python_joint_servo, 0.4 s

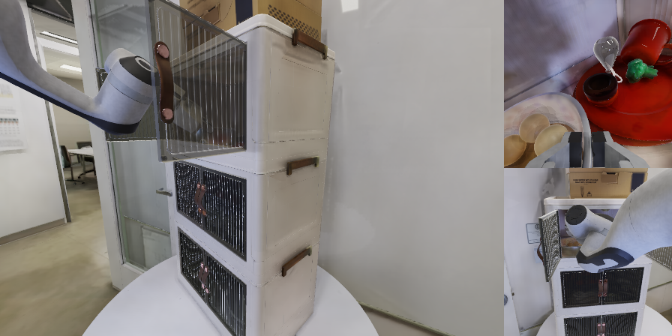R joints -74 -33 77 -124 -22 153 135, 613 60 625, 61 -54 -57, -77 -57 -28, 8. Camera 82 -322 629, 90 40 -20, 41 -91 1
arm.servo_j([-1.292, -0.572, 1.340, -2.170, -0.375, 2.665, 2.349])
arm.gripper.move(0.008)

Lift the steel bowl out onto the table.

arm.servo_j([-1.279, -0.599, 1.337, -2.179, -0.364, 2.634, 2.368])
arm.gripper.move(0.000)
